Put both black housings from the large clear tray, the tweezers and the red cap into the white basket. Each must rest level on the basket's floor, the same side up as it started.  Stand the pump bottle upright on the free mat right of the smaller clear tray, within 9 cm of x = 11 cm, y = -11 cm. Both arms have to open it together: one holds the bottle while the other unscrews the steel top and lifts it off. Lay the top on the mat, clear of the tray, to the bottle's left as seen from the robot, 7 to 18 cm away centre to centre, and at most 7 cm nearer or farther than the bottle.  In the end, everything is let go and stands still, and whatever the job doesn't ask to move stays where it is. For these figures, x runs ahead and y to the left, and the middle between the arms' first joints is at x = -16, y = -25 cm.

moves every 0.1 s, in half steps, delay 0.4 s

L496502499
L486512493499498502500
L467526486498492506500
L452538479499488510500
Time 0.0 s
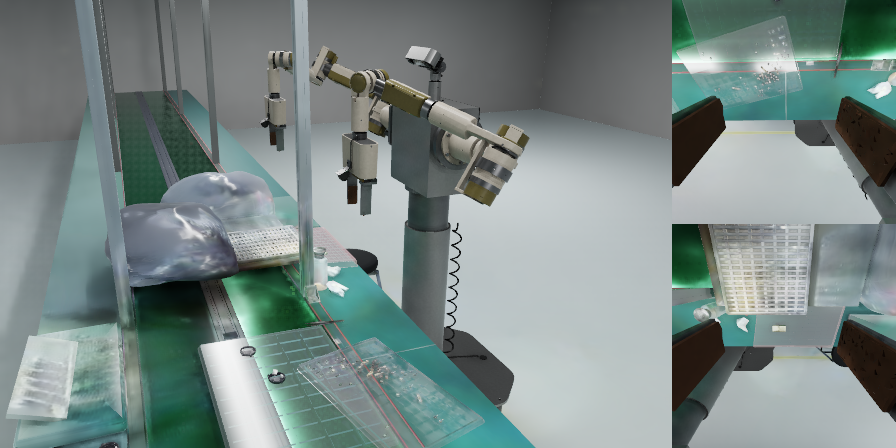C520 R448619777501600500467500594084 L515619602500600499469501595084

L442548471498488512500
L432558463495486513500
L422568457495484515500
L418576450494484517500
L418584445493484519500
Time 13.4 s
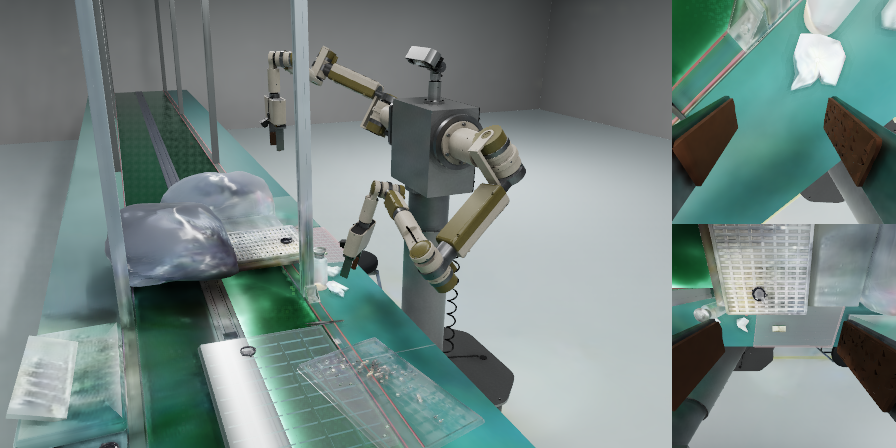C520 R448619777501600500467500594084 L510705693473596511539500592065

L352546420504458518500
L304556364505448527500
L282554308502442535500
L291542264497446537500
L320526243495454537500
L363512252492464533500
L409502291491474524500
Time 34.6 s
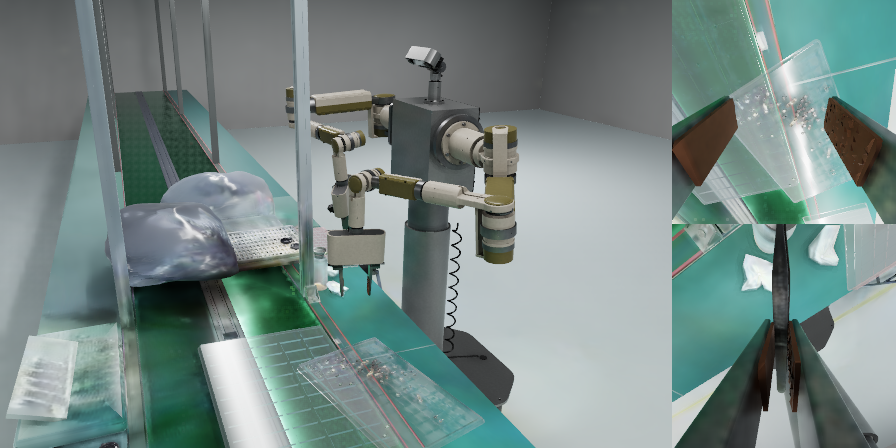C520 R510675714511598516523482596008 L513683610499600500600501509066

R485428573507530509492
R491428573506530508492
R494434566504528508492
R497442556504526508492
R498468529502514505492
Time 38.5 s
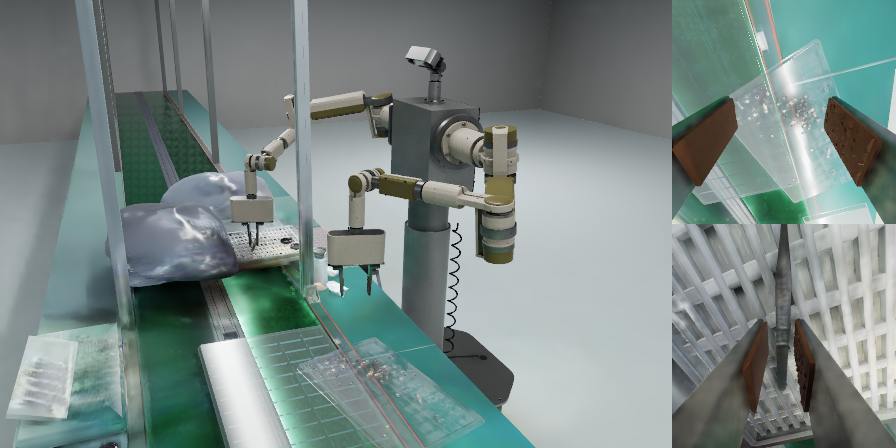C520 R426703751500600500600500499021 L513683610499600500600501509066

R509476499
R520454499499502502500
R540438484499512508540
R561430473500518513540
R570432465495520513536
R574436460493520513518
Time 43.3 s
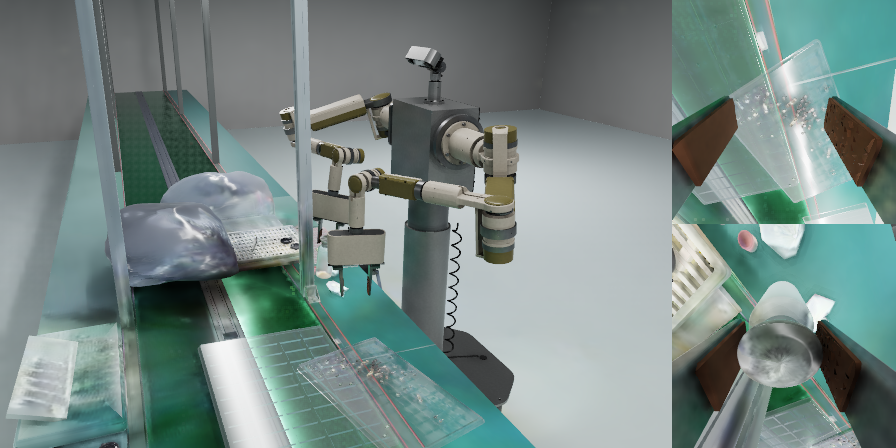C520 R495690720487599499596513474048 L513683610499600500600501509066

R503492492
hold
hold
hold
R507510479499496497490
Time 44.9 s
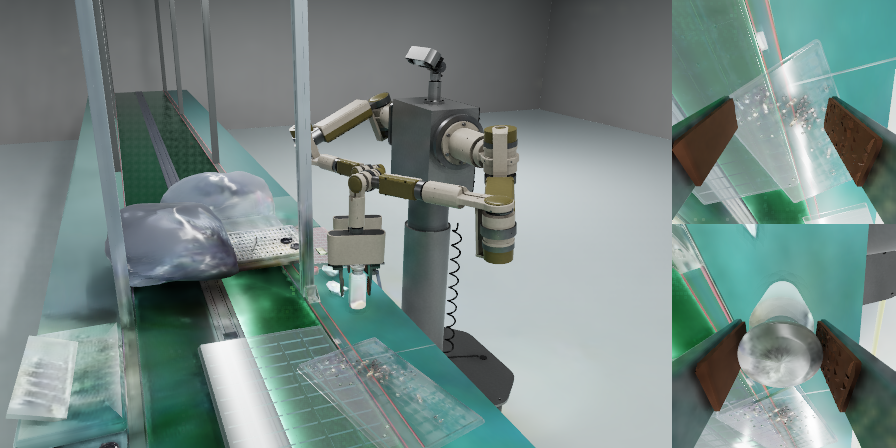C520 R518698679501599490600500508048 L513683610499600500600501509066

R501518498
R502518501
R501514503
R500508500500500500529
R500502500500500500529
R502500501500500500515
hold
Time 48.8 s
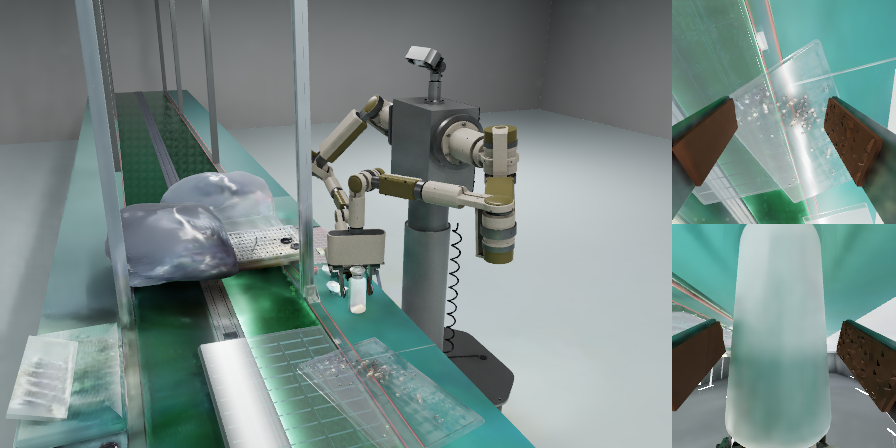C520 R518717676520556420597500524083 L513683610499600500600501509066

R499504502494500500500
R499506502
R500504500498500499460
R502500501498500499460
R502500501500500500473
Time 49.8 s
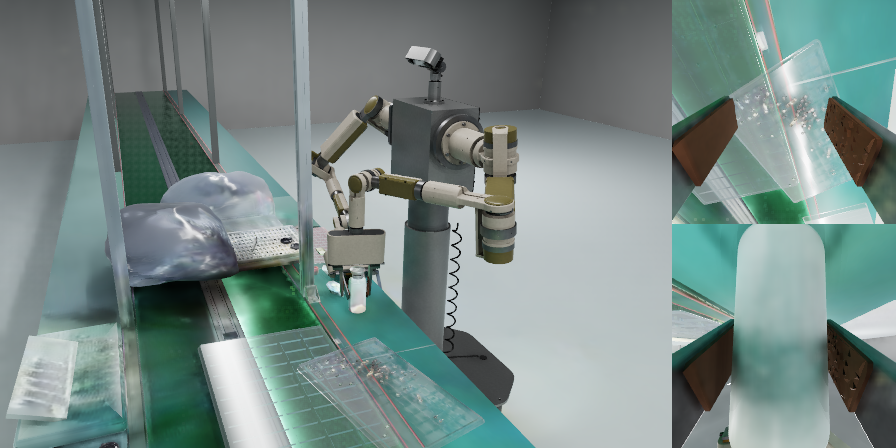C520 R518718676522549416597500525056 L513683610499600500600501509066

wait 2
L497504509500502500500
L491510537498506499500
L487516572499512497500
L488520606499518497500
L489524632497522497500
L496524654499524497500
L506520668502524501500
L517514667502524501500
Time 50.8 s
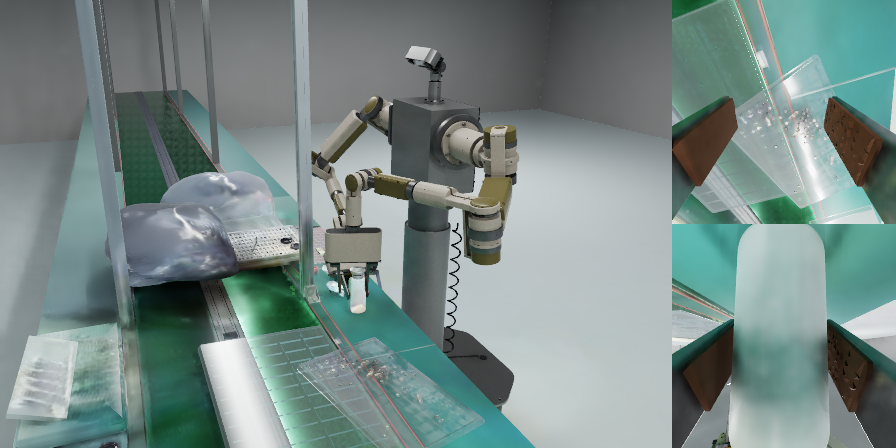C520 R518718676522550416597500525056 L511685621500600499600500503066

L525510655502522501500
L528504635504520501500
L526500605504516501500
L518500564502508501500
L506500524
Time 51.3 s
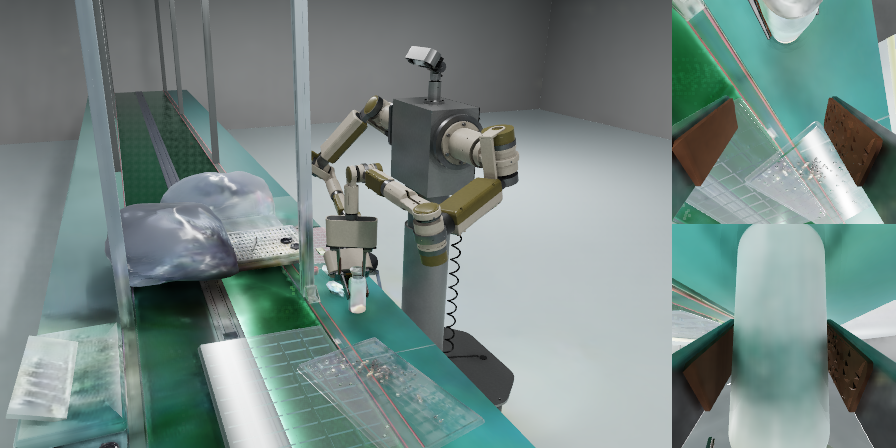C520 R518718676522550416597500525056 L513690661501600498598499482066

L501500504
hold
hold
hold
L503508499
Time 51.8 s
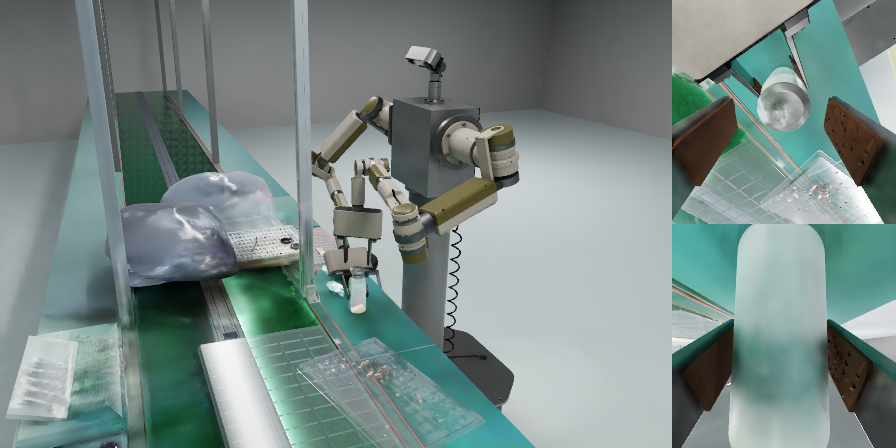C520 R518718676522550416597500525056 L517691680500600500596500474066

L503518499
L504522499
L504520499
L503520499
L501522498
L500522500
L502520501
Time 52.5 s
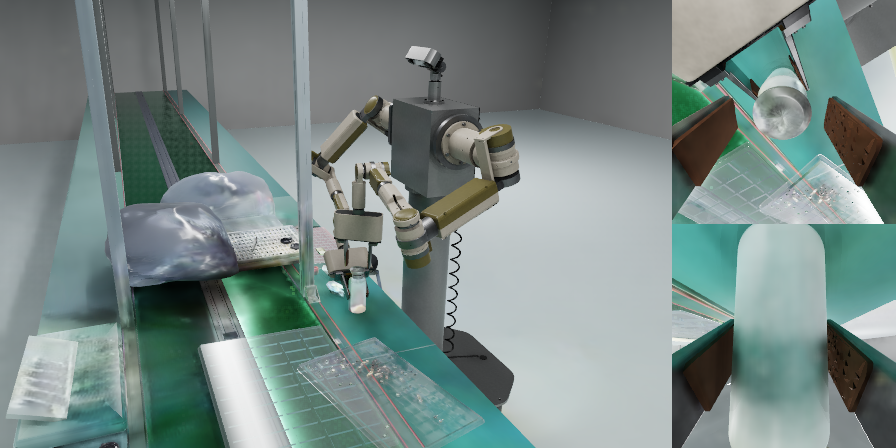C520 R518718676522550416597500525056 L518694680500600500597500474066

L503514499
L500510500
L500506500500500500464
L500502500500500500464
L500500500500500500482
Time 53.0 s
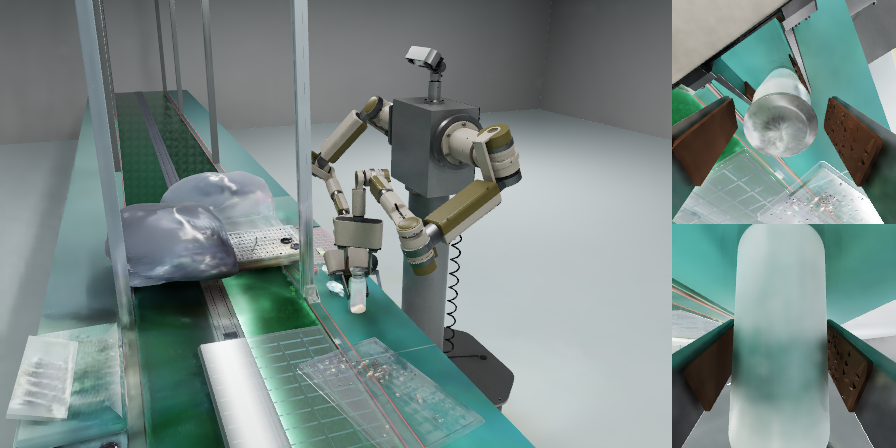C520 R518718676522550416597500525056 L518699680500600500597500474066

L500500500500502500482
L500500500500502500482
L500500500500488500490
L500500500500476500490
L500500500500460500490
L500500500500446500490
L500500500500438500490
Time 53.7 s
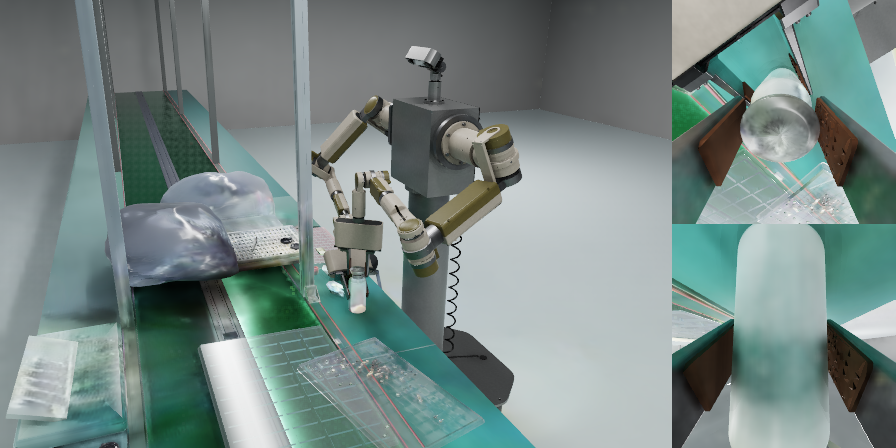C520 R518718676522550416597500525056 L518700680500600500597500475048

L500500500499436502490
L500500500499436502490
L502500501500434500490
L502500501501434498490
L500500500500436500490
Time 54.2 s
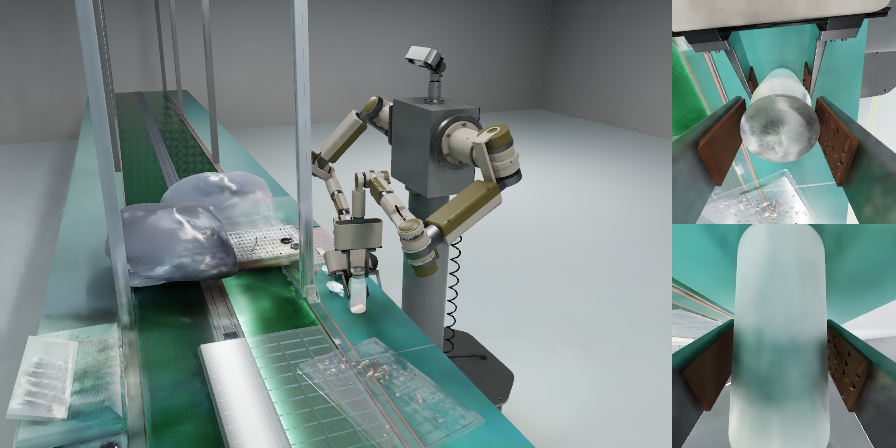C520 R519718676522550416597501525056 L518700680499600500597501523048

L500500500500440500490
L502500501500442500490
L503500499500450500490
L502500501500460500490
L502498501500480500490
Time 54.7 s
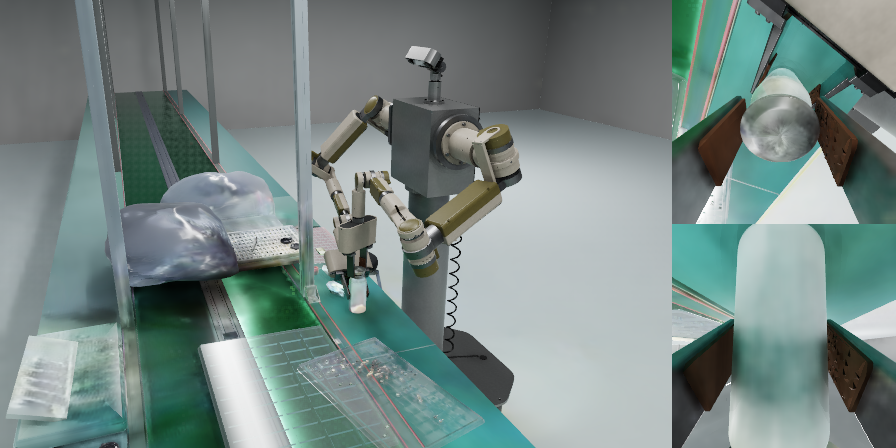C520 R519718676522550416597501525056 L517700679499600500564501577048

L502494501
L500490500
L502488501
L502486501
L500484500
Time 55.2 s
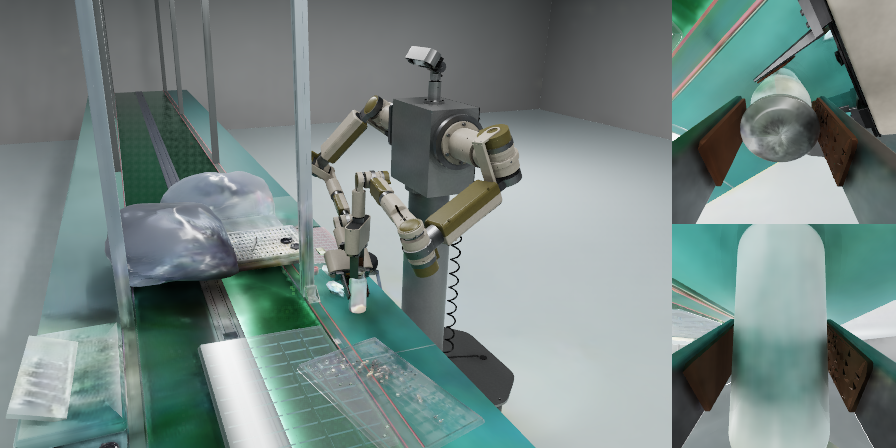C520 R519718676522550416597501526056 L517700679498600500533501595048

L494474492501500498490
L492466482501500496490
L485456452502498494490
L481450428503498492490
L481446417503498492490
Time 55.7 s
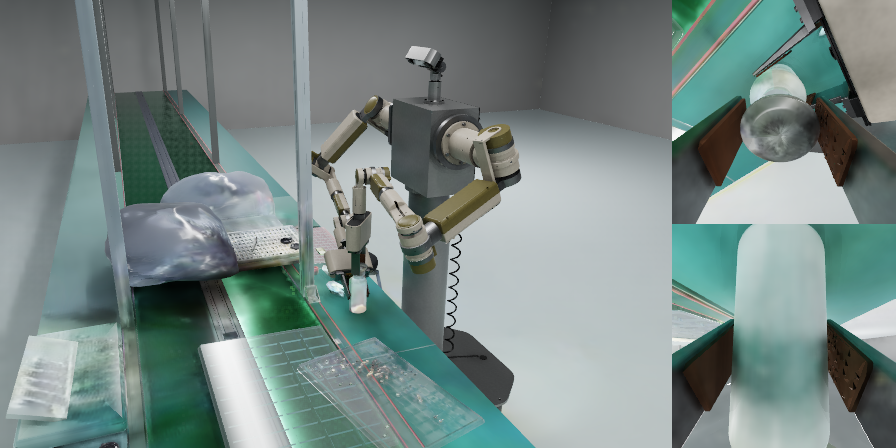C520 R519718676522549416597500525056 L518697679500600500533500594048

L483446416503498492490
L488468449
L495490485
hold
hold
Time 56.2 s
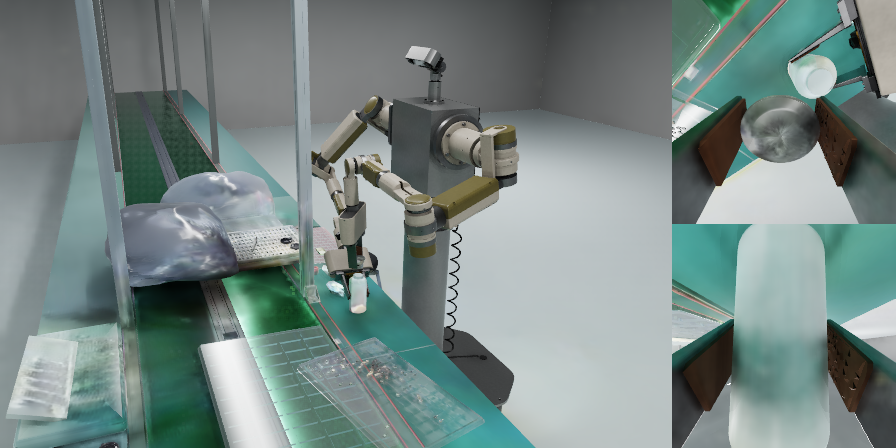C520 R519718676522549416597500525056 L516684664508600503533495594048

hold
L498512499499502502490
L492544493501506504490
L487582483502508505490
L492612474502510505490
L505630468500514506490
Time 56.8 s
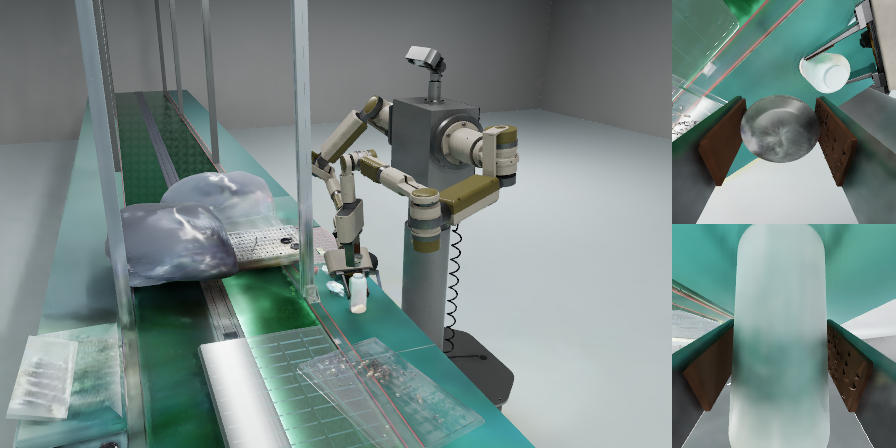C520 R519718676522549416597500525056 L514682659508600503533495594048

L521632465498514506490
L533622467497514503490
L535598474496512501490
L527560484496508501490
L513522494
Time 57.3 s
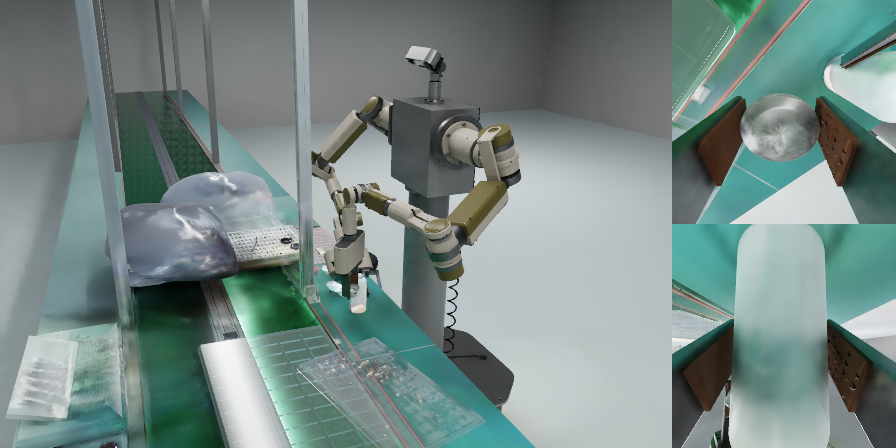C520 R519718676522549416597500525056 L512707654501600503544497590048

L504504499
hold
hold
hold
L500504500
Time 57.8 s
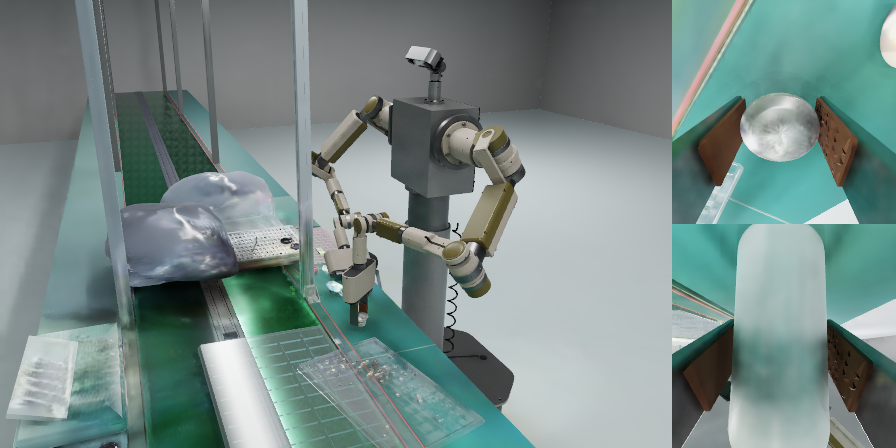C520 R519718676522549416597500525056 L518725649500600500550500586048

L498508499
L500514500
L500518500
L500514500
L502510501
L500506500500500500518
L500502500500500500518
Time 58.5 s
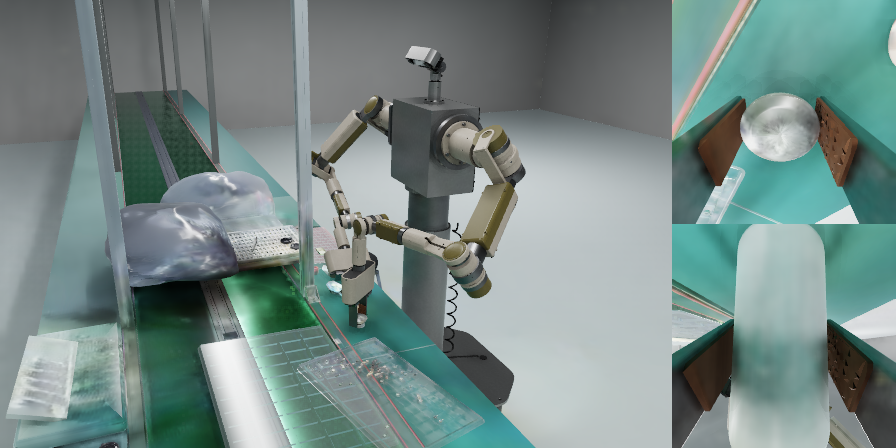C520 R519718676522549416597500525056 L517726648499600500550500586048

L500500500500500500507
hold
hold
hold
L500482500
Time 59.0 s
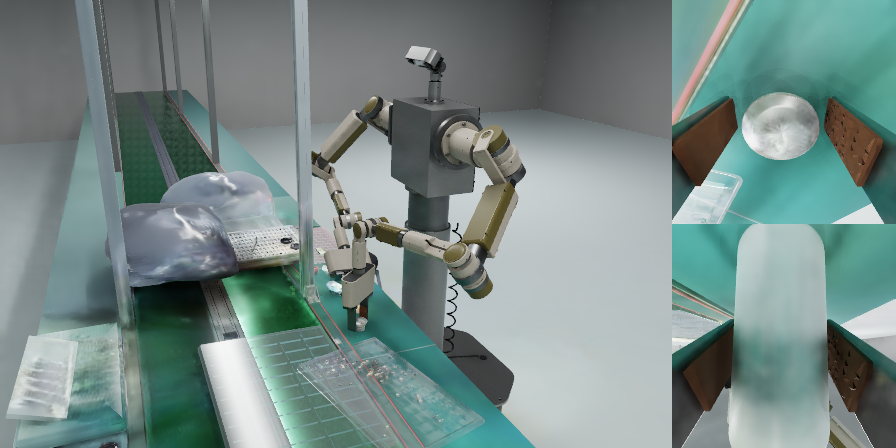C520 R519718676522549416597500525056 L517729648499600500550500586066

L500464500
L495446496
L494434494
L486428486
L481426481
L480436478
L480446480
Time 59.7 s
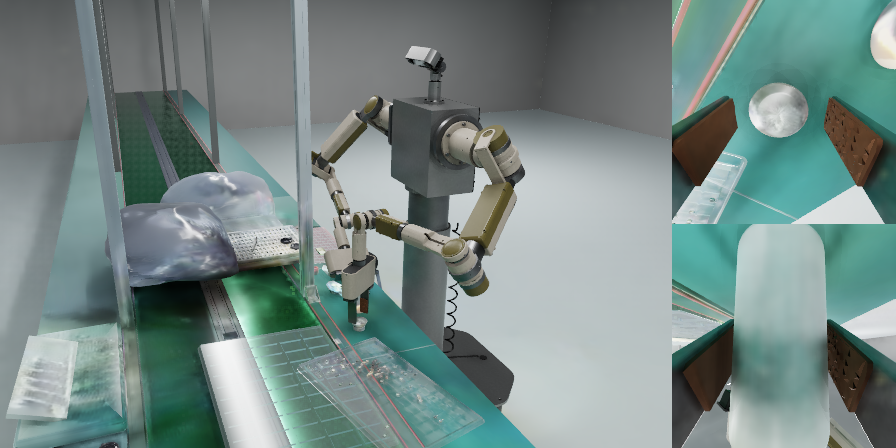C520 R519718676522549416597500525056 L517723649500600500551500586066

L489470488
L497492497
hold
hold
hold
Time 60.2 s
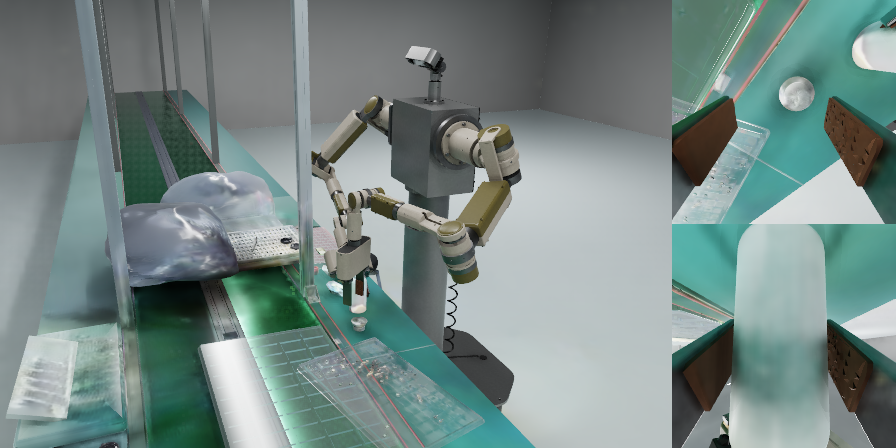C520 R519718676522549416597500525056 L513704644499600500550500586066

R500502500500500500521
R500500500500500500521
R500500500500500500508
hold
hold
hold
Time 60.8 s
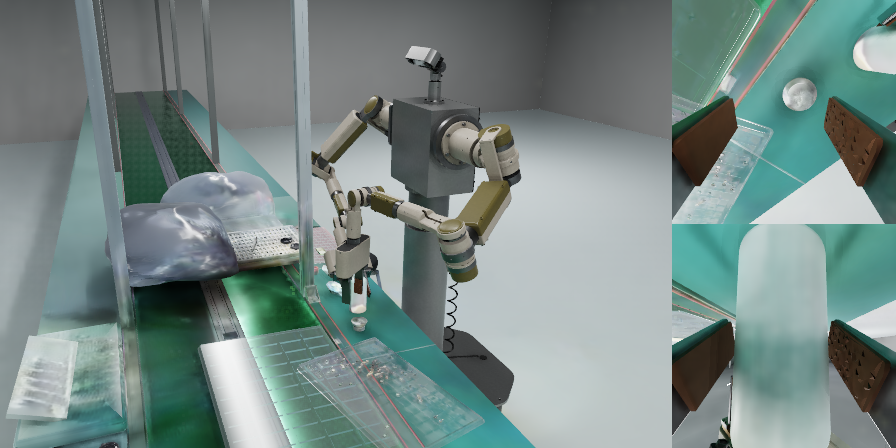C520 R519719676522550416597500525067 L512703644499600500550500586066

R496486518505500498500
R492470535510500497500
R492468535520504497500
R495472532529506496500
R494474523527508495484
R496480518526514492484
R498482516525516494495
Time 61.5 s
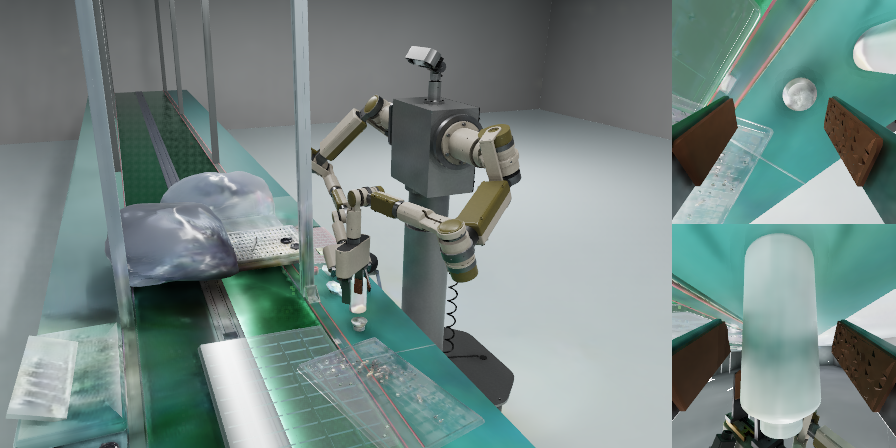C520 R518716681522555419597496524076 L512703644499600500550500586066

R499484515525518494500
R499486510524520494500
R499486508521520495500
R503486510519522494500
R503486510519524494500
